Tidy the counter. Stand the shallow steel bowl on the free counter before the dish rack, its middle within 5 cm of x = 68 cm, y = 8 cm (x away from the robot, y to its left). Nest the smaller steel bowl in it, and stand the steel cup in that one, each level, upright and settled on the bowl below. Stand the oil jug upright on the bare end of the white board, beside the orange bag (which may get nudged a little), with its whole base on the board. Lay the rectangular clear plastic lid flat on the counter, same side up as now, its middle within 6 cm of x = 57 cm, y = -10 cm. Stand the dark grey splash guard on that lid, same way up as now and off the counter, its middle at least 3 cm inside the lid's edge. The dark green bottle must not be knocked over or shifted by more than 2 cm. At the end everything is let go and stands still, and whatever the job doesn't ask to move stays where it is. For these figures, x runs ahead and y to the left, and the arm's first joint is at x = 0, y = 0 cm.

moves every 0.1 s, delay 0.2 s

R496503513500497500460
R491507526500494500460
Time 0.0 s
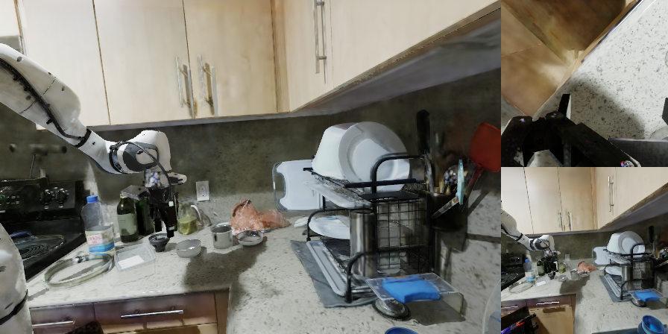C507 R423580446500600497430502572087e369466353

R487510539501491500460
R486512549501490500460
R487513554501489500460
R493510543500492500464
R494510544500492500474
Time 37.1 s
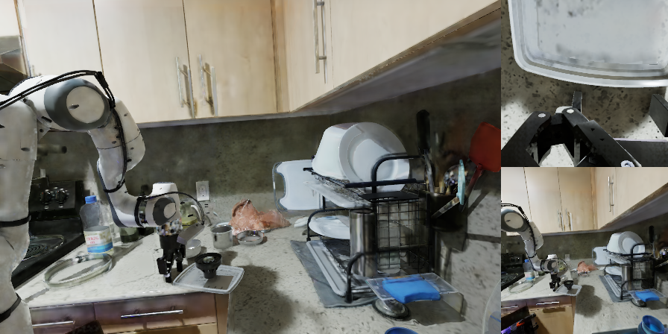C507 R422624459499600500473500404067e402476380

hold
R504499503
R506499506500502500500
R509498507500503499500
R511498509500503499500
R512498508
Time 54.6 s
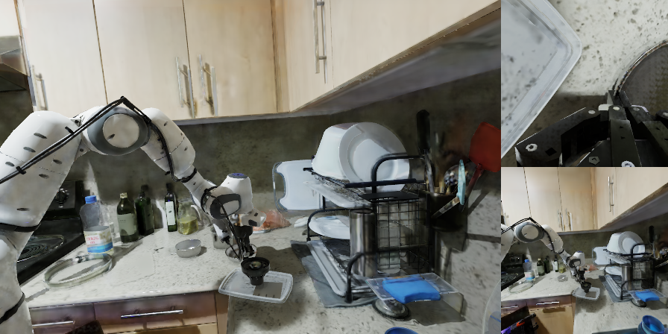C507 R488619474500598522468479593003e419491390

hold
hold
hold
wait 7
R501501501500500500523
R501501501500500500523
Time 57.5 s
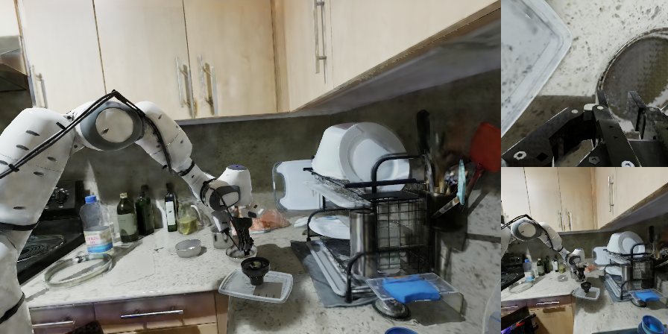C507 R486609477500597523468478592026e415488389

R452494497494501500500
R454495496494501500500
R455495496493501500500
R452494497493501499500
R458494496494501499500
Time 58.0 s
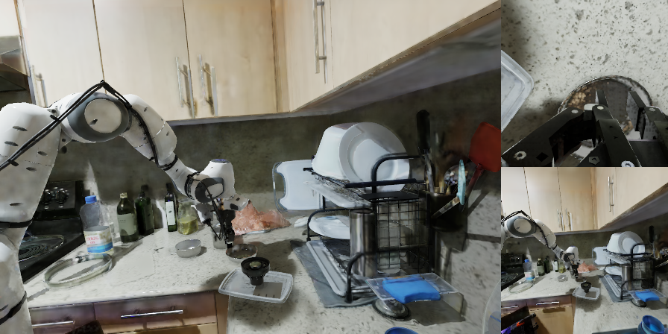C507 R469606483498598519468481593026e407483389

R457493497494501499500
R456493496494501499500
R452493498494501499500
R459493496494501499500
R458493496494501499500
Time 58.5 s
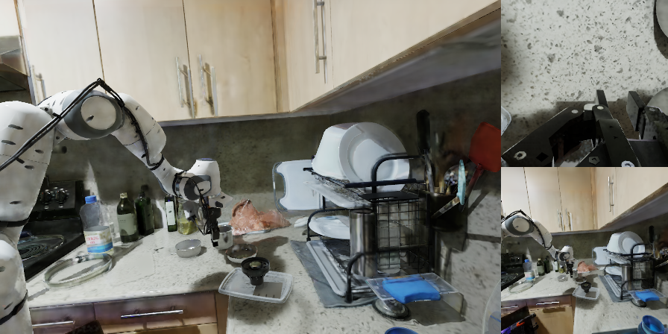C507 R454605487497599515467484593026e402481390

R461493495494501499500
R462494495494501498500
R466494495495501498500
R472495493495501498500
R477495491496501498500
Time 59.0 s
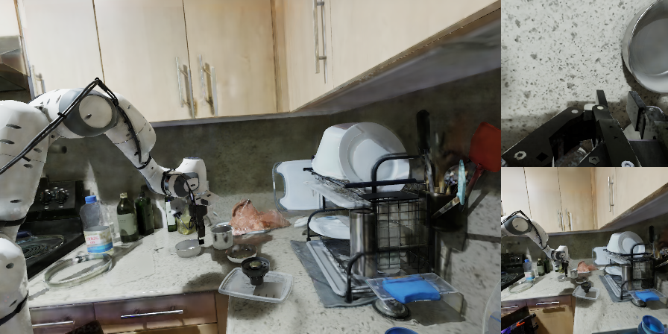C507 R440604492496599512467488594026e398480391

R482495490496501498500
R485495489496501498500
R486495489496501498500
R487496489496501498500
R487496489496501498500
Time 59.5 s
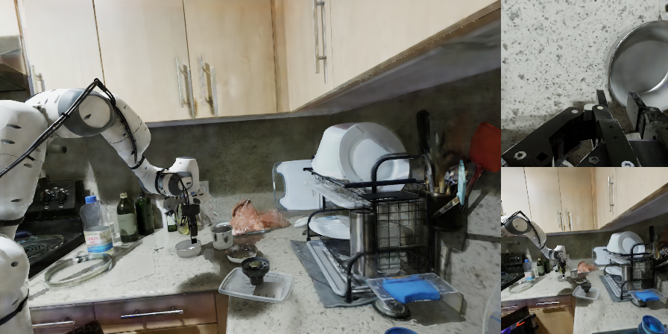C507 R433604493496599510467489594026e396480392

R487496490496501498500
R489495490496501498500
R492495489497501498500
R495495489497501498500
R497495488497501497500
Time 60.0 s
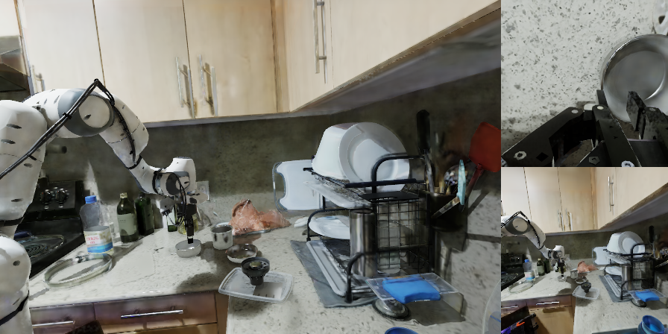C507 R430604494496599509467490594026e395480392

R497496488497501497500
R497496488497501498500
R497496489
R498497492
R499498495
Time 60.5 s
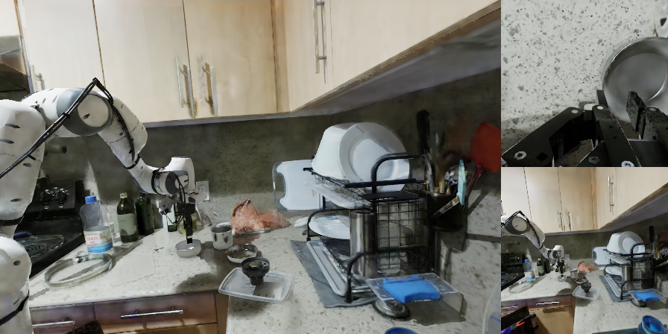C507 R429603492497600507468492594026e394479392

R499500498
hold
hold
hold
R501501502
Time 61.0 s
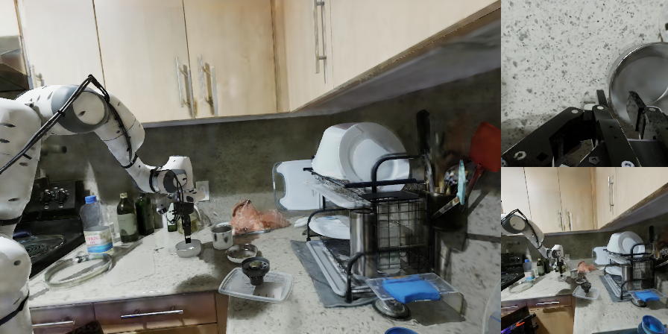C507 R429603491498600506468493595026e394478391

R501501502
R501501502
R501501502
R501501502
R501501502
R501509503
R501518505
R501527506
R501533509
R502530509
R502525509
R503518508
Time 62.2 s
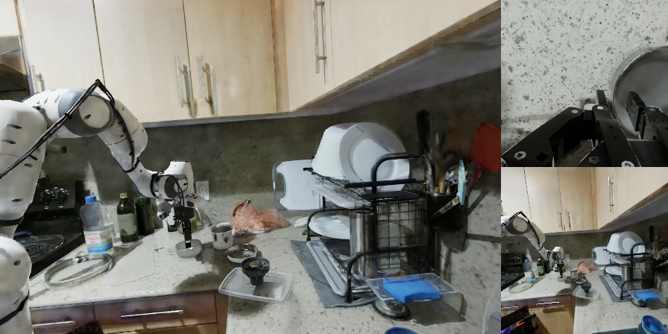C507 R428610491497600505468494594026e395480393

R503514508
R504509508
R504506508
R504503508502500498474
R504502508502500498474
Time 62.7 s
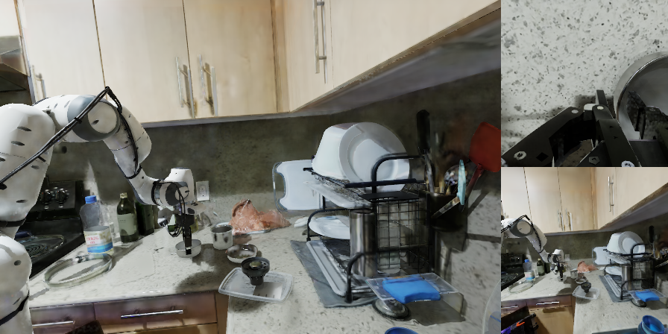C507 R428615491496600505468494594026e397483396

R504502507501500499477
R503503505501501499487
R503502504
R502502503
R501502501
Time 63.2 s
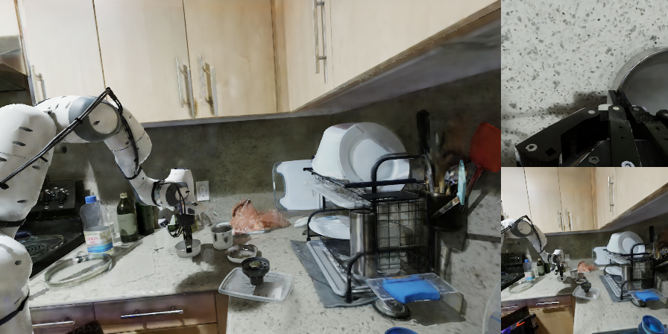C507 R429615492498600507468493594003e397483397

R500502500
R500502500
R500502499
R500502499
R502499496
R505496494
R511489487
R517483481
R523475472
R527467465
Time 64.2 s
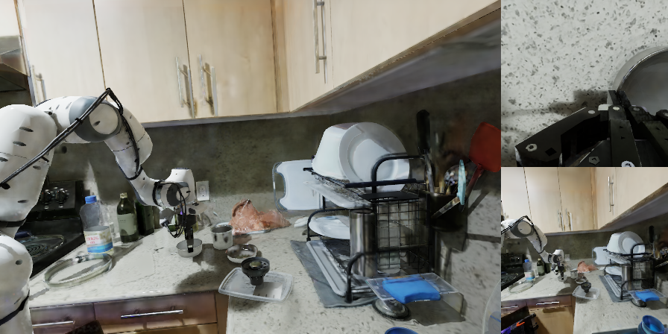C507 R431615492499600507469493595003e397483396

R527464458499497501497
R526463454499497502497
R521466454499497502497
R523471460500498503497
R527475466500498503497
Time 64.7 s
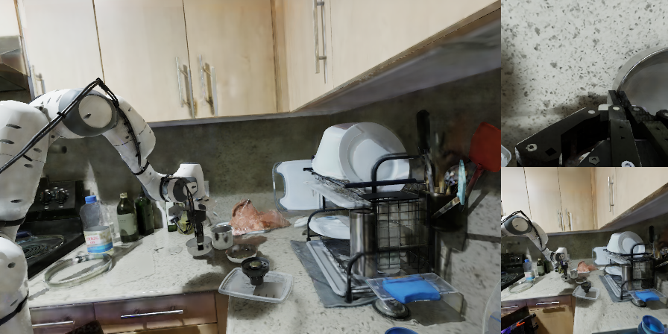C507 R445608482501600506470494595003e399480390

R529478472500498503497
R533482480500497503497
R536483488501497504497
R538484495501497504497
R541488502501498504497
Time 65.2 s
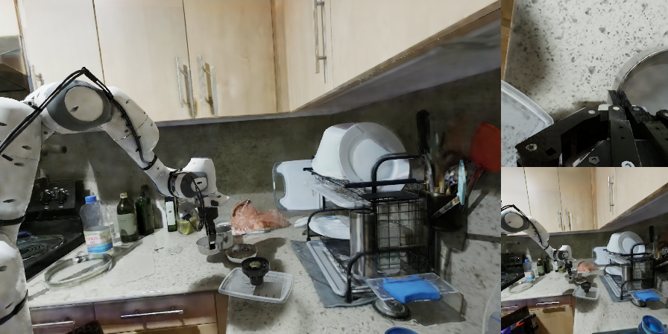C507 R460604473501600506470495595003e401479386

R542491506501498504497
R541493509501498504497
R528494509501497504497
R525494509501497505497
R522493508501497505497
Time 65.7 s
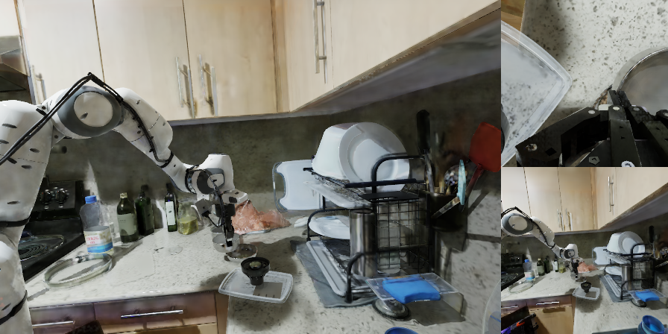C507 R476603473502600506470495595003e407482388

R521491508501497504497
R520490507501498504497
R516490506502498504497
R510490505502497504497
R505493504502497504497
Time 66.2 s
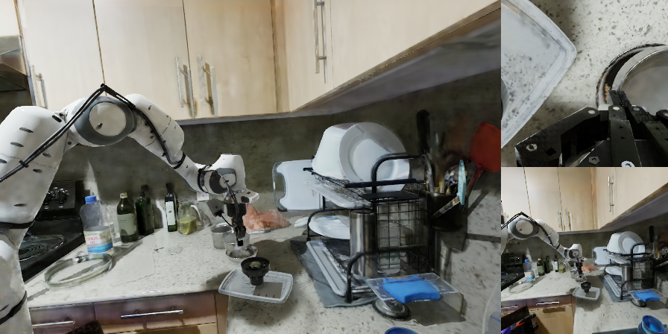C507 R485603475502600505470495595003e412487391

R501496503501497504497
R500497502501498504497
R500498502501498504497
R500498502502498504497
R500496502502498504497
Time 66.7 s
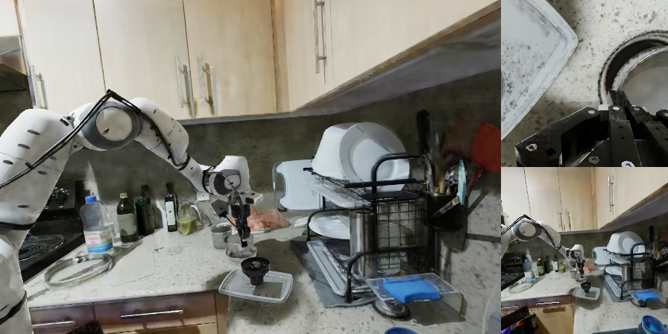C507 R488606475501600505470496595003e414489392

R499493502502497504497
R499491502502497504497
R498489502502498503497
R497489502502498503497
R497488502502498503497
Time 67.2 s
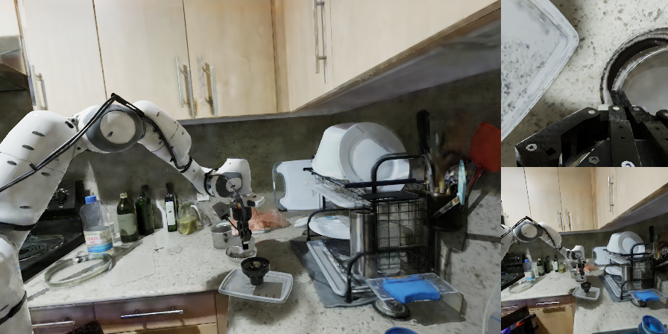C507 R488608475501600505469496595003e415490393

R497489500502498503497
R497491499501499503497
R497494498
R496496499
R496498500
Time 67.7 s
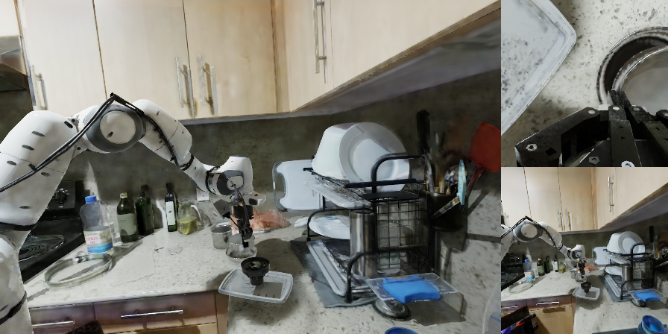C507 R489605476498600506468493595003e415490393

R497499500
R498500499
R499501498
R499501498
R499501498
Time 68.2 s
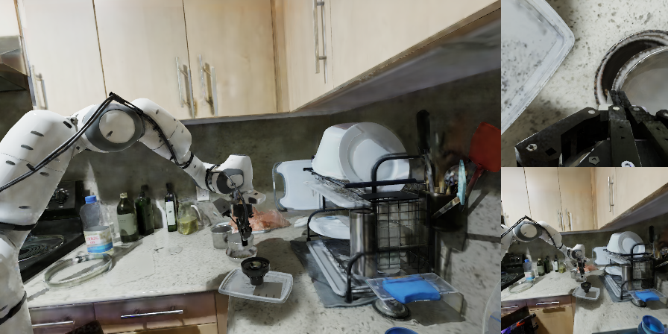C507 R488605476497600506468493594003e415490392

R499501498
R499501498
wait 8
R502509504
R504517506
R505524508
R507528510
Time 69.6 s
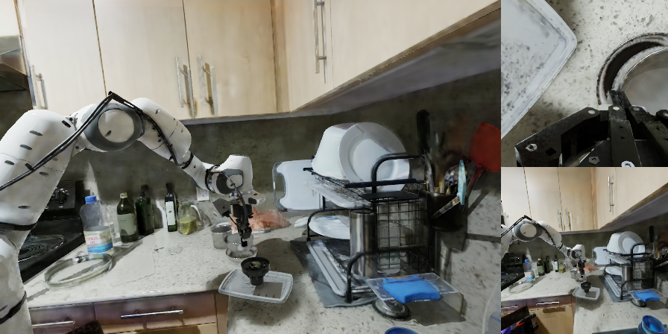C507 R487605475497600506468493594003e415490393

R506527509
R505523508
R505518507
R504515506
R504512506
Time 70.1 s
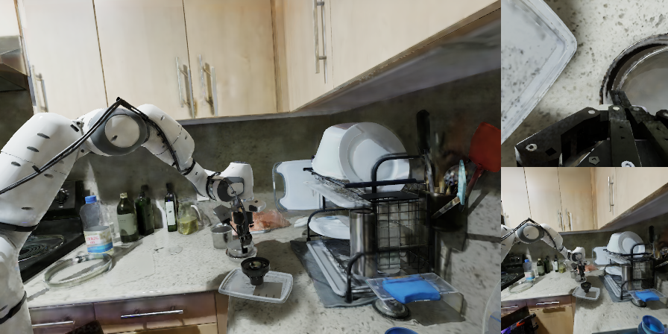C507 R487612475497600506468493595003e417492394

R504509506
R504508505501500499515
R504507505501500499515
R504507505501500499513
R503507505
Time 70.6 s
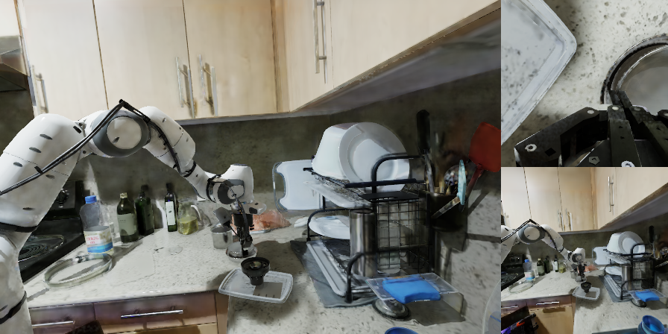C507 R488614476497600506468493595013e417493395

R502507504
R502505503
R502503503
R502502502
R501502502
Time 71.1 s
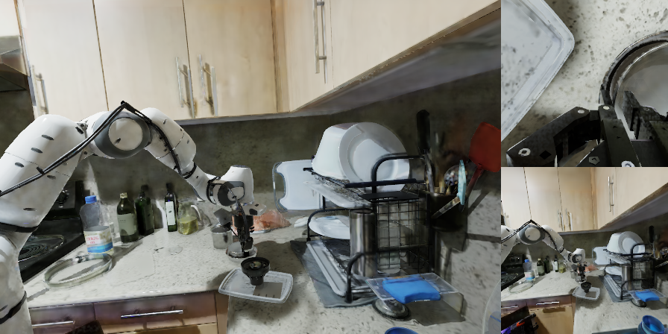C507 R488615476498600507468493595017e418494395

R501502502
R501501502
R502490501
R501478500
R497465504499499500500
R492453506498498500500
R482453515497496500500
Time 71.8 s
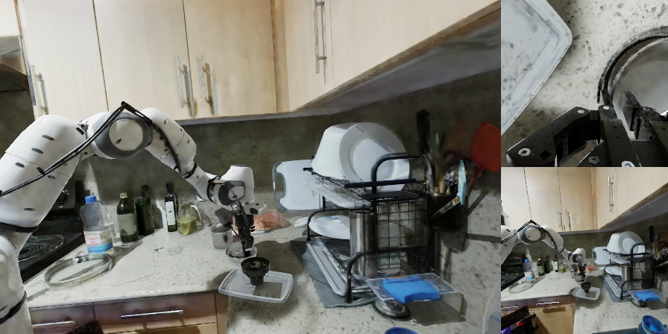C507 R489613478498600508468492594017e417493395

R475457522497495500500
R472466525496495499500
R472473527495495499510
R474476527494494498510
R476478528494494498508
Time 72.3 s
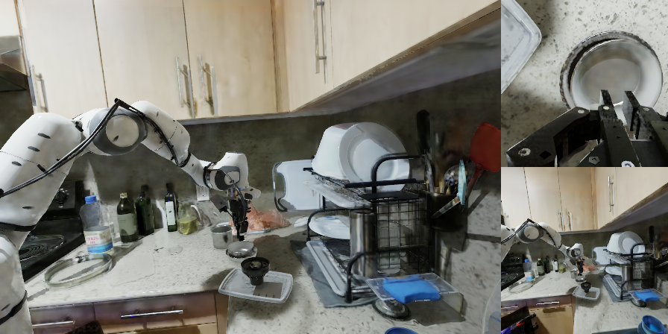C507 R481601489498600508462492592020e414492397

R479482528495495498500
R483486526495496498500
R487489522495496498500
R491491517495497498500
R494492513496498498500
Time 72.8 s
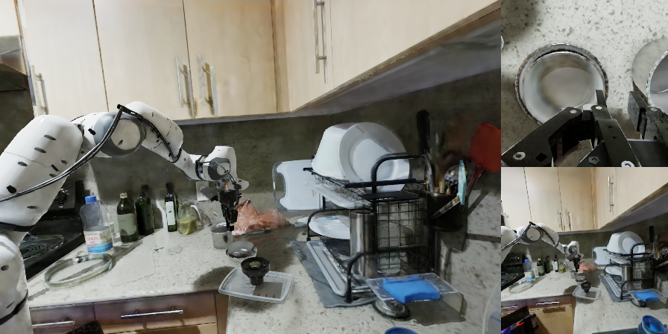C507 R471596501498600505456495589028e410494401

R496492510496498498500
R497492507496499498500
R498492505496499499500
R498493504496499499500
R498493503496499498500
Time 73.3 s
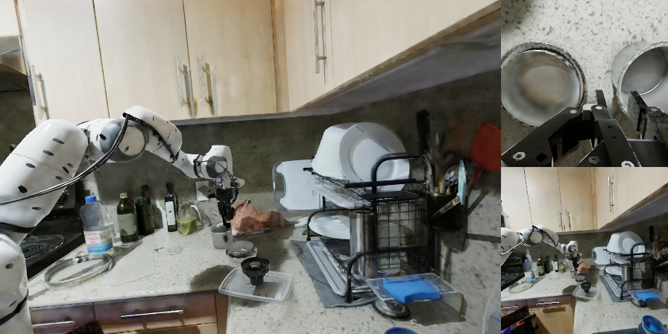C507 R468595507499600504453496588028e410497405

R498493503496499498500
R498493502496500498500
R500492500497500498500
R502492497497500498500
R503492495497500498500
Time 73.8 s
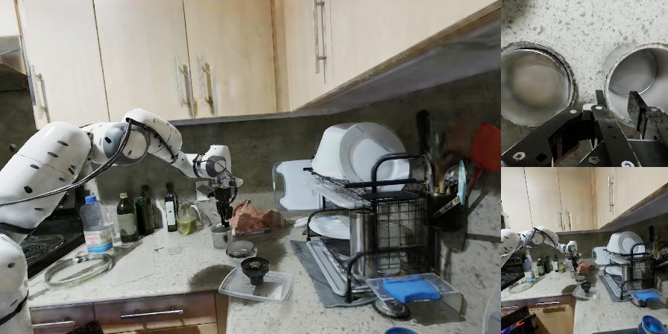C507 R466596510499600503452497587028e410499407

R503492494497500498500
R503493494497500499500
R502493495
R500495497
R500497498
